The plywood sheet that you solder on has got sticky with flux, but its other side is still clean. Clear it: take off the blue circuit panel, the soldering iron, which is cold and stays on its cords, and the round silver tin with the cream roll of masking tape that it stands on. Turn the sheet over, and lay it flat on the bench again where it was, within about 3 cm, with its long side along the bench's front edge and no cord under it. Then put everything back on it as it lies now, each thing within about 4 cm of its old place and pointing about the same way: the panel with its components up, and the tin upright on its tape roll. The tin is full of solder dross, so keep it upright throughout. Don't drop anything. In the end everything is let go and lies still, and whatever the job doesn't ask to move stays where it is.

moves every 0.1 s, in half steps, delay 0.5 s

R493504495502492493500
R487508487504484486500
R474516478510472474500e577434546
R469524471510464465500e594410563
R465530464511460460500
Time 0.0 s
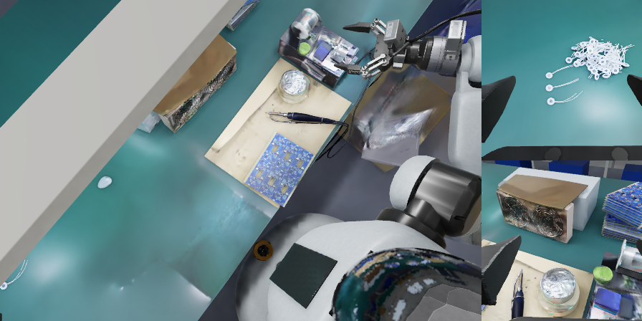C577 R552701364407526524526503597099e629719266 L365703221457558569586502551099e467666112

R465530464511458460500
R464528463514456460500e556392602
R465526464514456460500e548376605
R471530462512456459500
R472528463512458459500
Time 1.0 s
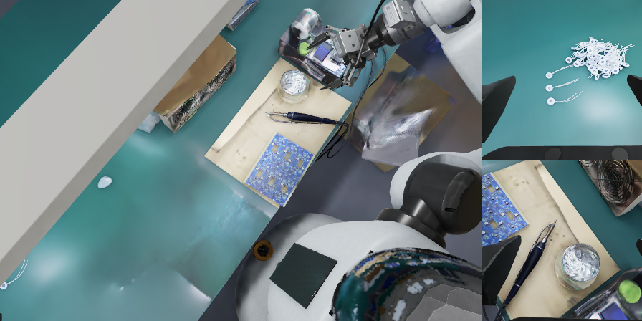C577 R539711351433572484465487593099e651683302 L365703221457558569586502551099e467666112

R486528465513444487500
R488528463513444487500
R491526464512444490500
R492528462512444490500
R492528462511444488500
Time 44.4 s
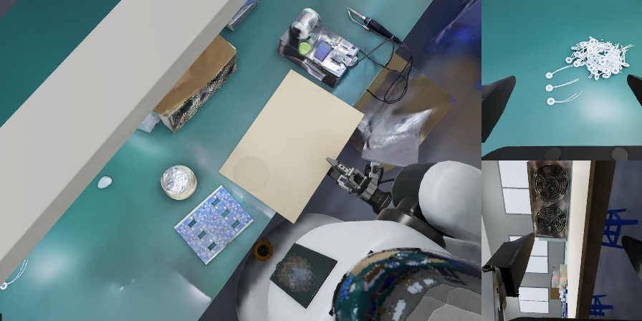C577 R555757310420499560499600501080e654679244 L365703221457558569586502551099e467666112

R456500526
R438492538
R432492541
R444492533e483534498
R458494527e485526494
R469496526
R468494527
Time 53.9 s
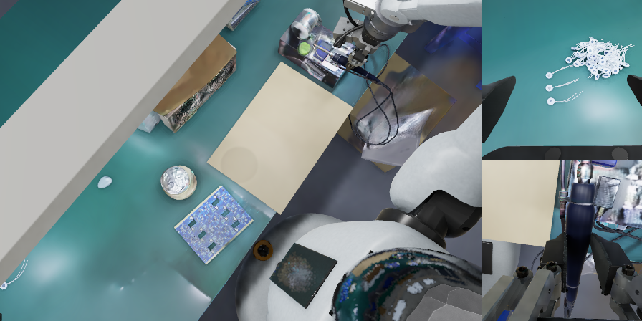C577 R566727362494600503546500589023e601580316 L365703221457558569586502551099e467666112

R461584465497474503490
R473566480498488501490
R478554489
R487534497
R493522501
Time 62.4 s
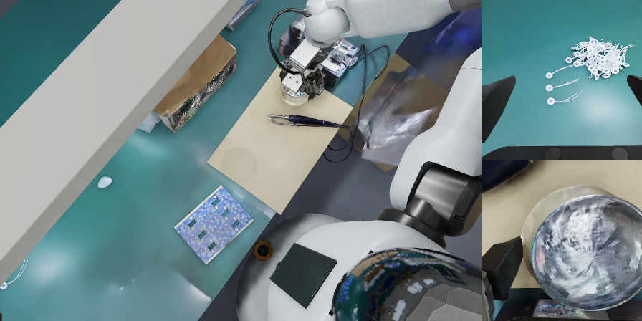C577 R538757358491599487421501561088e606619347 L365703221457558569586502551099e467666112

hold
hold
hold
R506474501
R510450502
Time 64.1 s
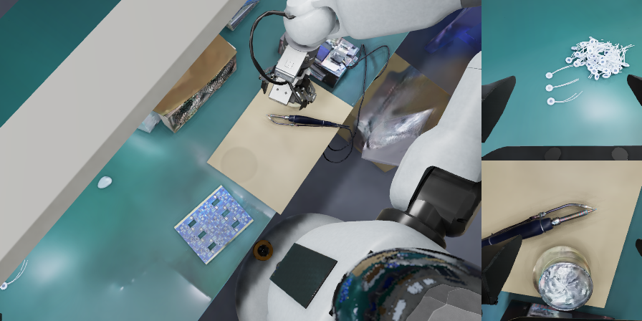C577 R524736339494598482409502541097e602610344 L365703221457558569586502551099e467666112

R428516388492446499490
R425514388490446500493e361530483
R425518391490446500490e366542476
R424522389490444500493
R429532395492452499495
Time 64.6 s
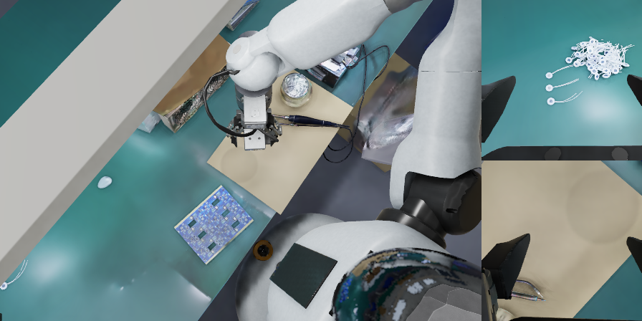C577 R506739311505596473400504493084e571609347 L365703221457558569586502551099e467666112

R435538403493462498500
R453534430496474498500e420568470
R464528450497482500500e450566487
R480514475497492500500
R493504488
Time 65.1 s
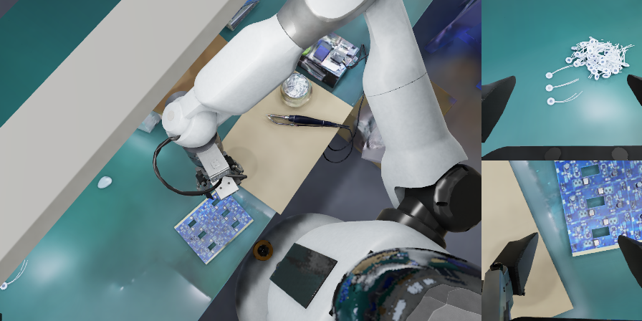C577 R489743283520594471415502447071e537616341 L365703221457558569586502551099e467666112

hold
hold
hold
R506516492
R513532484
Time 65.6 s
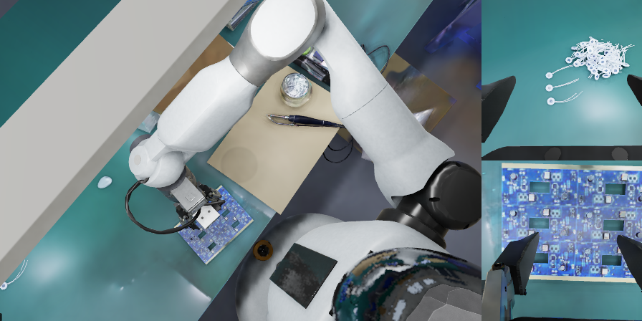C577 R480749269526592472426501432071e520628334 L365703221457558569586502551099e467666112

R519538482
R517534489e501548514
R510524497e508550519
R506516492
R501512494
R500514497
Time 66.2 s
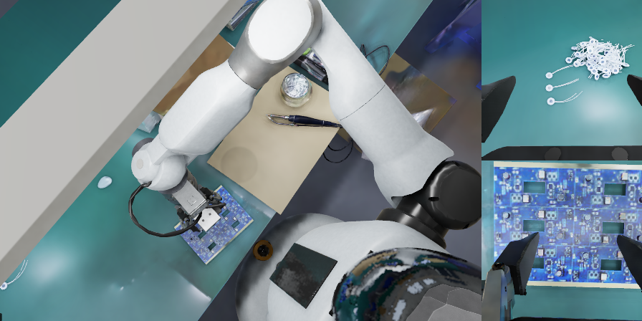C577 R481753267526593472426500432071e519630334 L365703221457558569586502551099e467666112

R500510500e504524507
R501504502e506520508
hold
hold
hold
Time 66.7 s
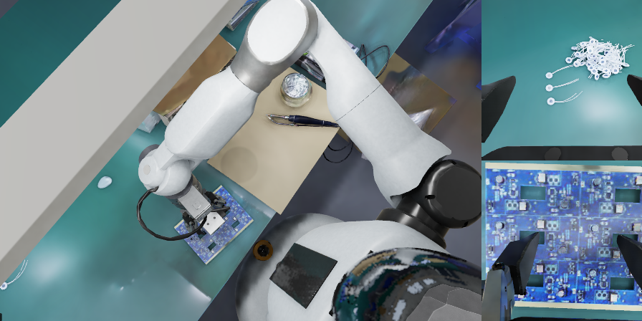C577 R483758266526592472426501432071e520637336 L365703221457558569586502551099e467666112

hold
R500502503500500500460
R500502500500500500460
R500500500500500500460
R500500500500500500460
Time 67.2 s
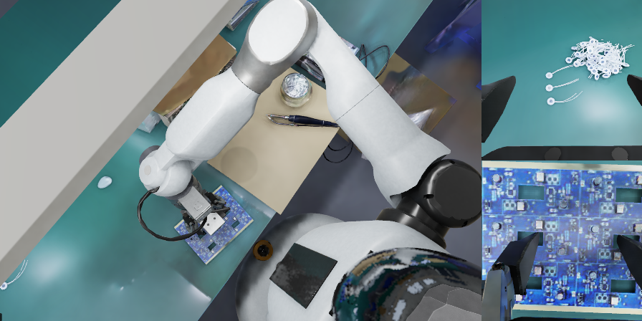C577 R483759266526592472427501432071e520640337 L365703221457558569586502551099e467666112

R500500500500500500460
R500500500500500500460
hold
hold
hold
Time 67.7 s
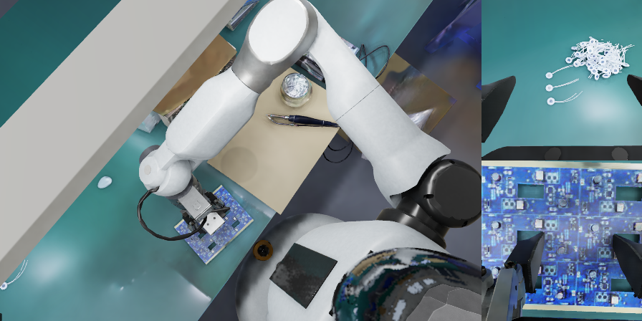C577 R483759266526592472426501432060e520640337 L365703221457558569586502551099e467666112

hold
R505476503
R508452506
R540446532501496502490
R573454557501494502490e583474553
R604474575500484500490e601484559
R609488576499476498490
R615496579499474498490
R614498582499476498490
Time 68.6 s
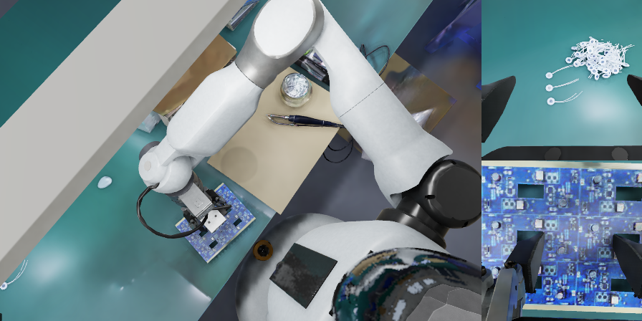C577 R485753268526592473427501432060e524637340 L365703221457558569586502551099e467666112

R611506577499480498490
R607516573499484498490
R576532548499492498490
R546542524
R519536505
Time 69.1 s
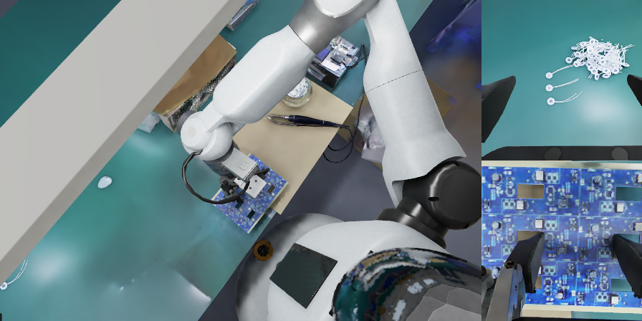C577 R509749288530593478439501421060e547633351 L365703221457558569586502551099e467666112

R510528500
R502514499500500500514
R502504499502500499511
R500500500500500500509
hold
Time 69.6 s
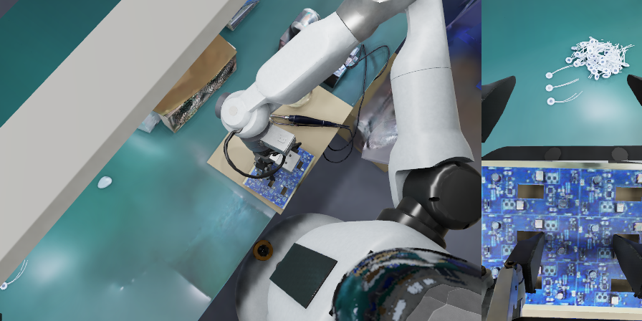C577 R527756301532593481446501416060e566635356 L365703221457558569586502551099e467666112

hold
hold
hold
R495480504
R488462507
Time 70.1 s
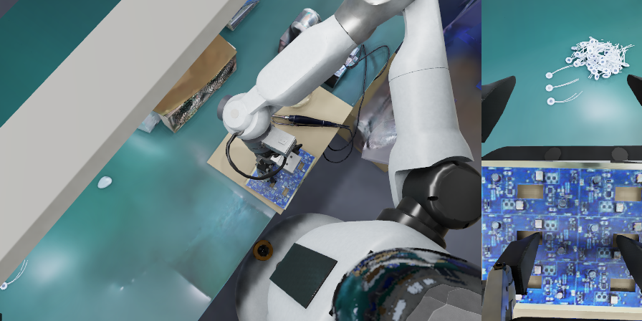C577 R528758301532593481446501416070e566637357 L365703221457558569586502551099e467666112

R475438520505508506500
R469420528509516511500
R467412532509518514500
R469414531509518514500
R474432525509516511500
R478448518508510509500e525458487
R489472509504504505500e512470490
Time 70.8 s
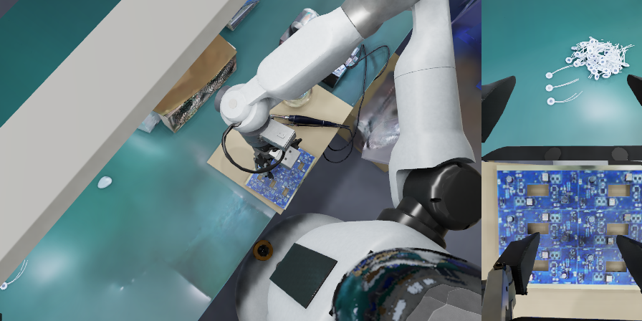C577 R525749304530593481443502418070e569632356 L365703221457558569586502551099e467666112

R498490504
hold
hold
hold
hold
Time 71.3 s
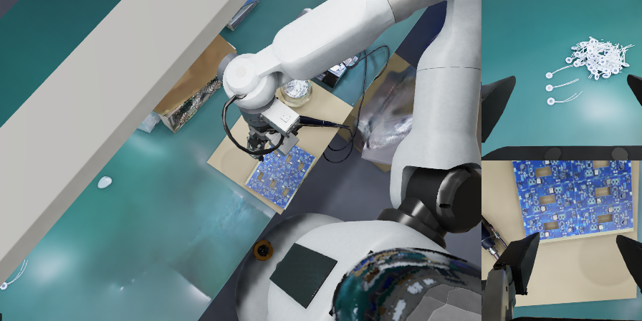C577 R519732310519597484433501426070e580623354 L365703221457558569586502551099e467666112

hold
hold
hold
hold
hold
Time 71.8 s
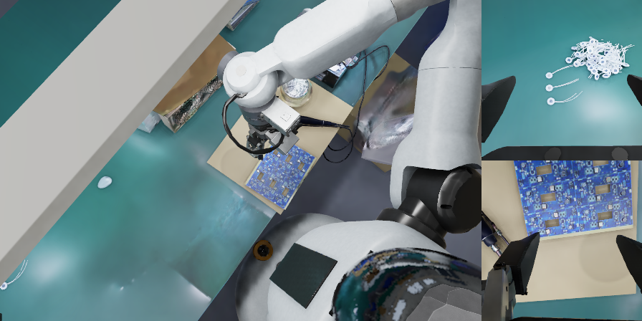C577 R519732310519597484433501426070e580621353 L365703221457558569586502551099e467666112

hold
hold
hold
hold
hold
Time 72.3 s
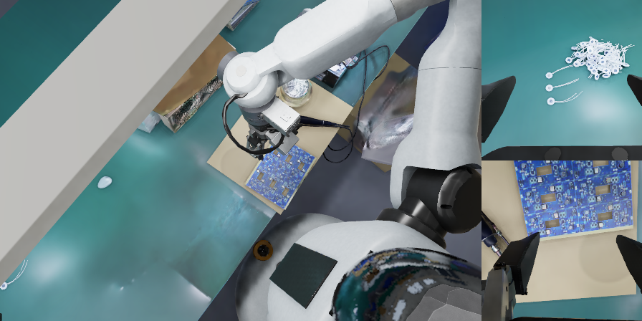C577 R519732310519597484433501426070e580621353 L365703221457558569586502551099e467666112

done
